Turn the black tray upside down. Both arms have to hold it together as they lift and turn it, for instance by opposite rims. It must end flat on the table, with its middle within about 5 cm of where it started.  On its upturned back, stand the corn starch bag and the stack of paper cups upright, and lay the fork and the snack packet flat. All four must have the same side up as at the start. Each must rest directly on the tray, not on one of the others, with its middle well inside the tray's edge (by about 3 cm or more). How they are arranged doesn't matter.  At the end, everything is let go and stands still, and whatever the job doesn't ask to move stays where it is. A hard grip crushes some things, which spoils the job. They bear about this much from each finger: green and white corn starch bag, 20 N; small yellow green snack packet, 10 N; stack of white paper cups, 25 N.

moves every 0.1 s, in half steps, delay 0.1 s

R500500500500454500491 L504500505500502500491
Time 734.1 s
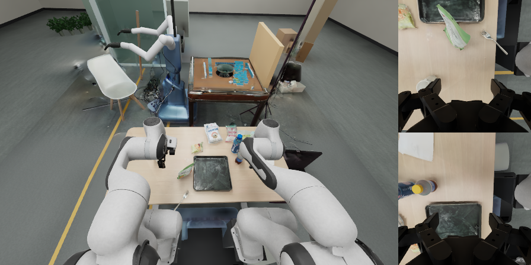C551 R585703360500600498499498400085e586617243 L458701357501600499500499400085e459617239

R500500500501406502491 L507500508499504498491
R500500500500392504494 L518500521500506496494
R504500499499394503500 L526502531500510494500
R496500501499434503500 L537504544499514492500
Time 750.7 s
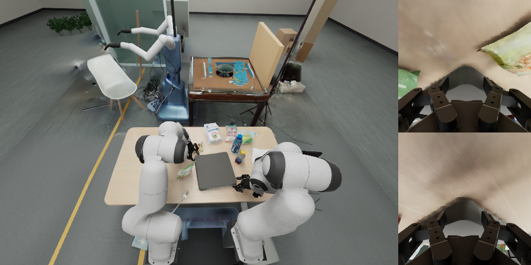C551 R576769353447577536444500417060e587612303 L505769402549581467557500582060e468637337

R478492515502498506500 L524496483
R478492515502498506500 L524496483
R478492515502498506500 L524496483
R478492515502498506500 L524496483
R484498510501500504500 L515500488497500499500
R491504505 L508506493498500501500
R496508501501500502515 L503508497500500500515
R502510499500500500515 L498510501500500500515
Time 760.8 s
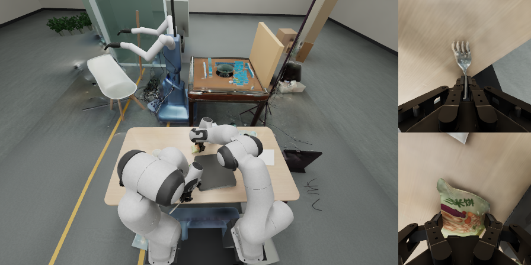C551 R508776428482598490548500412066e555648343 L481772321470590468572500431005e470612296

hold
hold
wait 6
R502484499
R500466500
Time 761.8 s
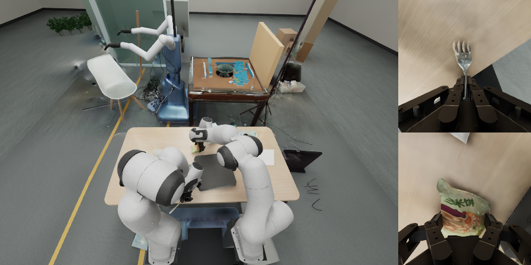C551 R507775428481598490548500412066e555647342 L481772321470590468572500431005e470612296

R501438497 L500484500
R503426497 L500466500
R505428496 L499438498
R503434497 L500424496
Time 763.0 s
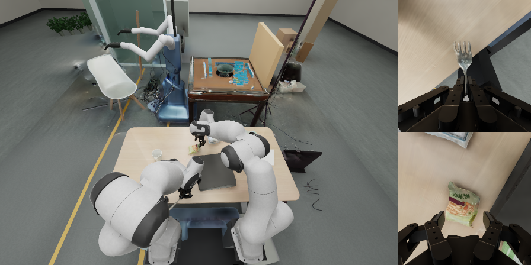C551 R507757428481598489548500412066e557639337 L481755321470590469572500431005e462608274

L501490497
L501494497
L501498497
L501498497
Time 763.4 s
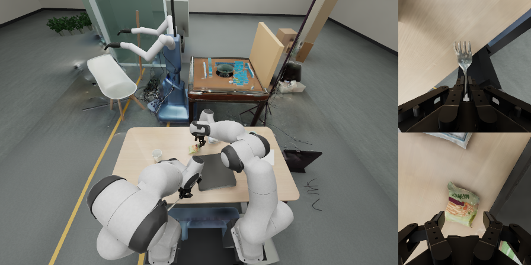C551 R507757428482598490548500412066e557639337 L481754321470590468572500431005e461608272

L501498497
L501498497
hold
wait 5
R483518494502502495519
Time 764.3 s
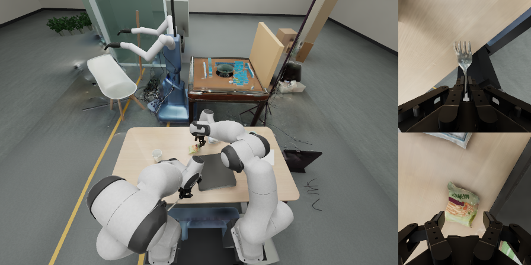C551 R507757428482598490548500412066e556639337 L481754321470590468572500431005e461608272

R467536486505504492519
R465560487507504489516
R481570494505504490507
R501560504502504493500
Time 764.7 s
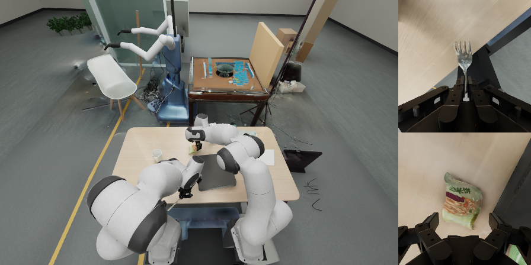C551 R502767425488599493545499411085e552643337 L481754321470590468572500431005e461608272

R500550504
R496534501
R494528502
R494514502
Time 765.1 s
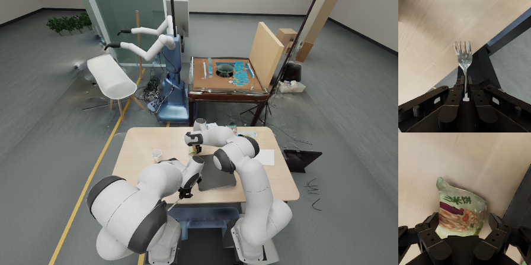C551 R502776425490599494544499410084e550647339 L481754321470590468572500431005e461608272

R497504503
R498498501501500502480
R498500501500500500480
R499500498500500500484
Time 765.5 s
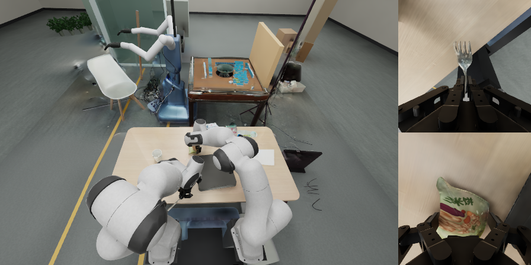C551 R502776426490599494544500410072e549648340 L481754321470590468572500431005e461608272

R499500498500500500493
R500502500
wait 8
R500484500
R500466500
R499438498
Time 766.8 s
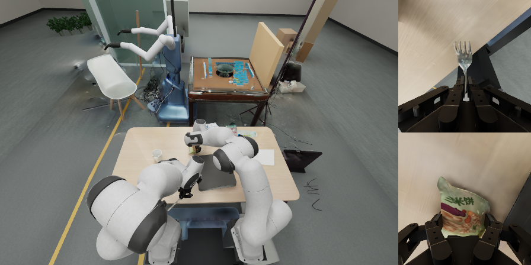C551 R501774426489599495544500410065e550646339 L481754321470590468572500431005e461608272

R502424495
R503424497
R505432496
R503462497
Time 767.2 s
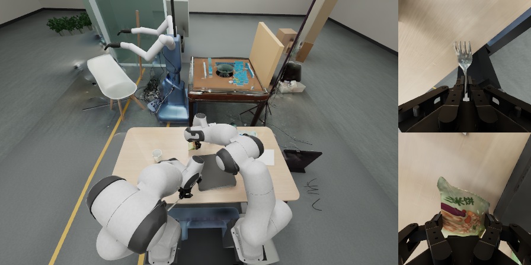C551 R501759426489599495544500410065e552640335 L481754321470590468572500431005e461608272

R503488497
R503506497
hold
R500494500
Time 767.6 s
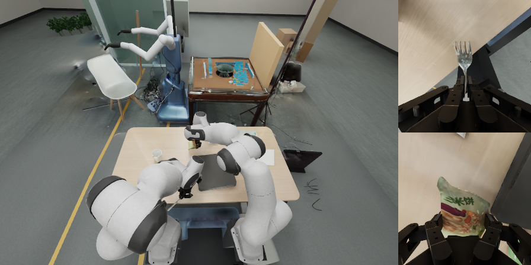C551 R501758426489599494544500410065e553639334 L481754321470590468572500431005e461608272

R502494499
R501496497
hold
hold
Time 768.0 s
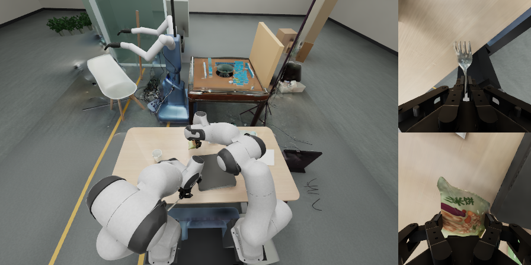C551 R502757425490599494544500410065e553638334 L481754321470590468572500431005e461608272

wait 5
R524492483500492500500
R548484468500486500500
R545484471500490500500
R542486474501490502500
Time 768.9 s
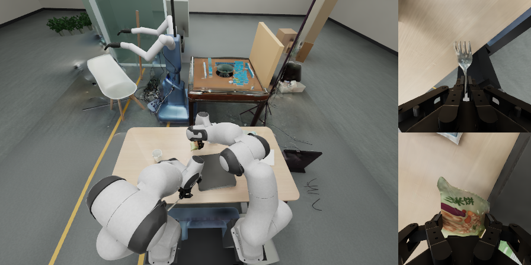C551 R509754421490599494550499413065e556633331 L481754321470590468572500431005e461608272

R541494468500486500500
R561490458500484500500
R542488474500490500500
R533492475501490502500
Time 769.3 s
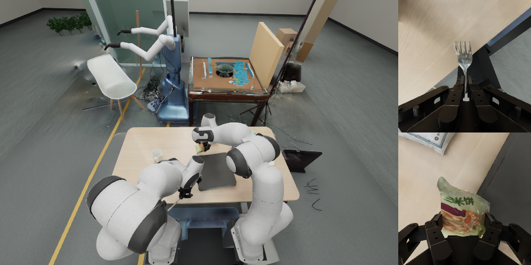C551 R519752414491599492558499418065e561627326 L481754321470590468572500431005e461608272

R539498467500484500500
R560494455500484500500
R543490471502490499500
R535494472503490501500
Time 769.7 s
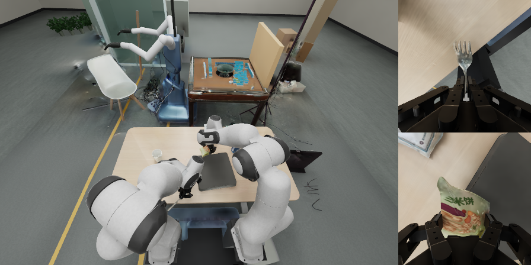C551 R528751407491599492565499424065e566622320 L481754321470590468572500431004e461608272

R540502464500486500500
R559500453500484500500
R540494470500490500500
R531498469500490500500
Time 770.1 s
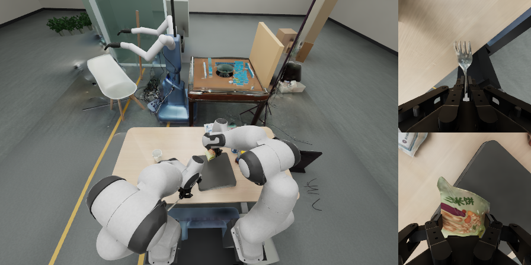C551 R537751400492599491572499431065e570618315 L481754321470590468572500431004e461608272

R537504461500484500500
R555506448500484500500
R538500469503490501500
R529504468502490499500
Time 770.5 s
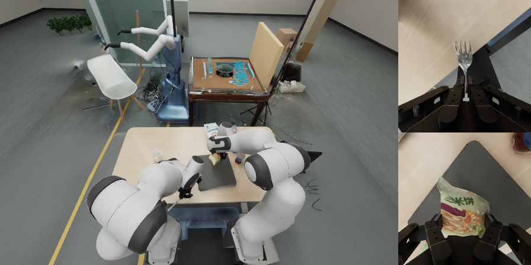C551 R545751391493599490579500438065e574615309 L481754321470590468572500431004e461608272

R532510459500486500500
R546514440500484500500
R534506464503490501500
R522510466502490499500
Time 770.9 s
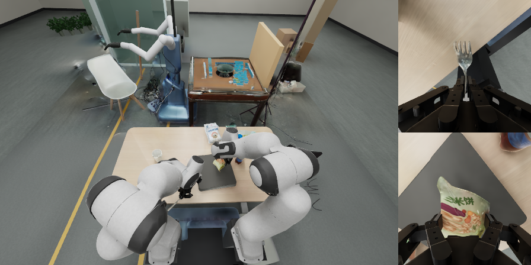C551 R553753382493599489584500446065e576613304 L481754321470590468572500431004e461608272

R520518456500486500500
R529524440500484500500
R522514462502490499500
R509514473502492499500
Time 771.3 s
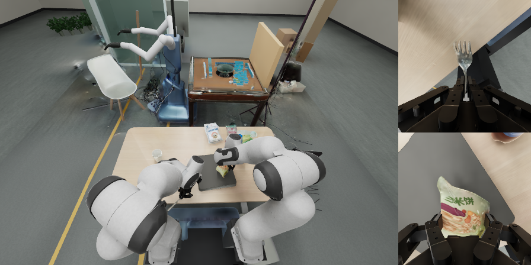C551 R557757372495599489589500454065e578612301 L481754321470590468572500431004e461608272

R504518475500490500500
R505522468500492500500
R504516475501494502500
R500508487
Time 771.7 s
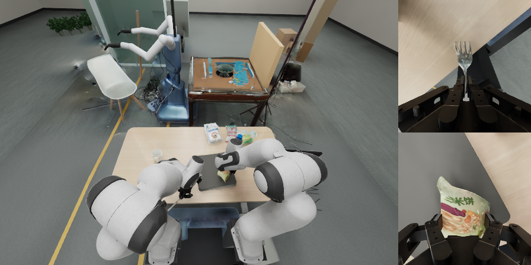C551 R558761367495599488591499459065e578611300 L481754321470590468572500431004e461608272

R498510494
R498514501
R498518501
R499518503
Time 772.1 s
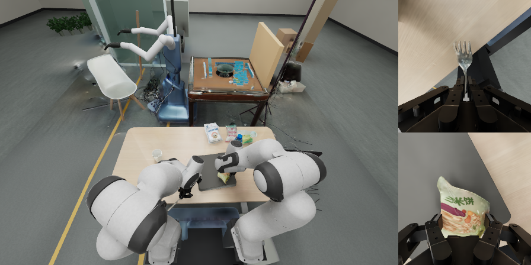C551 R558764365495599488591500459065e577612301 L481754321470590468572500431004e461608272

R499514503
R496514501
R496510501
R497506503
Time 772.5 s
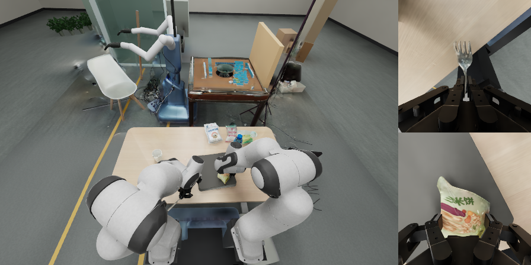C551 R558766365495599488591500459065e576612304 L481754321470590468572500431004e461608272

R500500504
hold
hold
hold
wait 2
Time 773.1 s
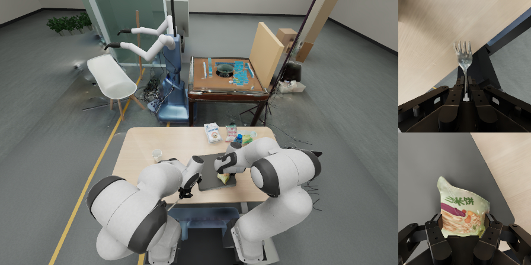C551 R558766366495599488591500459065e576613304 L481754321470590468572500431004e461608272

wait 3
R500500500500498500520
R500500500500498500520
R500500500500500500516
R500500500499500498508
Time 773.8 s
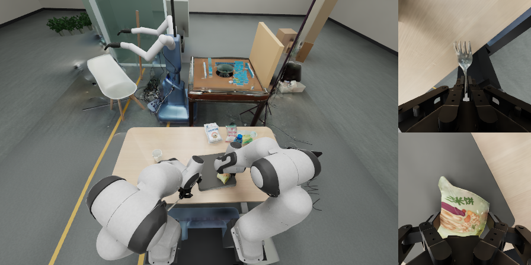C551 R558766366495599488592500460085e576613304 L481754321470590468572500431004e461608272

hold
hold
hold
hold
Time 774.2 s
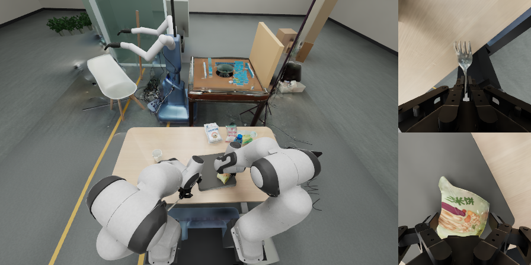C551 R558766366496599488592499460085e577612302 L481754321470590468572500431004e461608272

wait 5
R500472500
R500442500
R521426499503500501500
R542436497
R549458499502500499500
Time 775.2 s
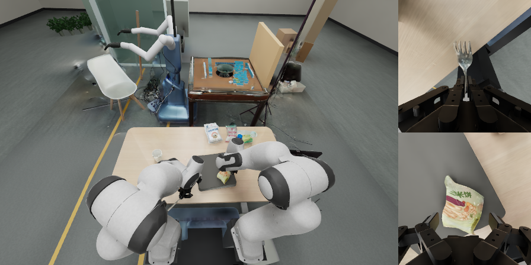C551 R562754366495599490592500460085e581610292 L481754321470590468572500431004e461608272

R550464503501500497500 L516492513
R552462502503500497500 L532486529502498499496
R561464499 L540482534502496499496
R561468499504498499500 L545488537501494497496
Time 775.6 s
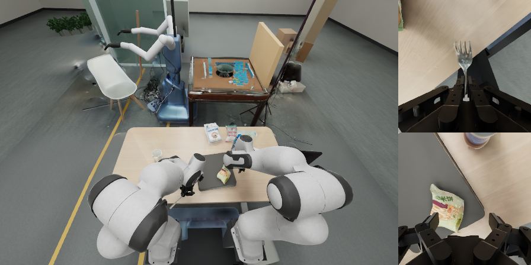C551 R573747367497600491591499459085e585608283 L486751326471591469573500432004e462608274

R562474501 L549490540501494497496
R564476500504500499500 L553488546504496499496
R564476500 L553490546502496499496
R562476501504498499500 L553492546502496499496
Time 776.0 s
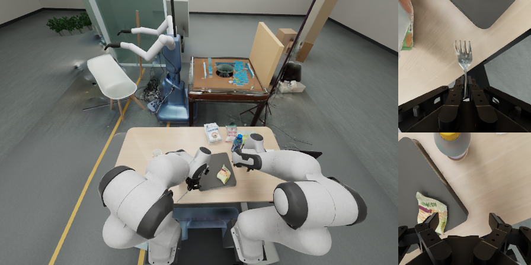C551 R586742367498600494591500459085e587608277 L497748335474592470576500435004e465609281

R564478500 L553494546501494497496
R540486500 L534498528
R538486499502500499500 L531498527502498499496
R548486502 L541500536502496499496
